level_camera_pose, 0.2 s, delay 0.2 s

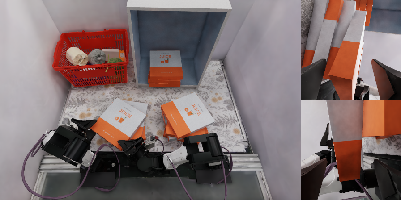R -139 840 240, -63 14 76, 10 99 -11, 84. L -298 833 343, 50 21 84, 12 -98 17, 85. Camera 962, 0 86 52, 100 0 0
R465710310437514576510599489084 L425708336550521584512402517085

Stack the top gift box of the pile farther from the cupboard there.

R464709312435514575509599490085 L427709334551523583512403519085
